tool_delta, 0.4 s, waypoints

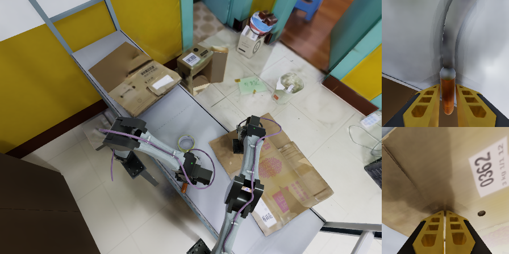R 248 894 299, 1 100 3, 100 -1 -3, 0. L -19 893 163, -1 100 0, 96 1 -28, 22. Camera 914, 0 90 44, 100 0 0

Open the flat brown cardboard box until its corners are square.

R489492512500500500500 L510497450500500499478
